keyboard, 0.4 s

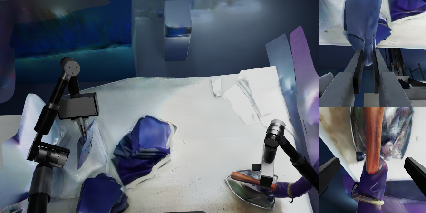R 443 1169 234, 20 95 -24, 30 18 94, 76. L -321 1034 395, 7 79 -60, 99 0 11, 9. Camera 1337, -1 90 44, 100 1 0

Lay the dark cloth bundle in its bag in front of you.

L> d157 f2 s35 i1 e10 l2 x9
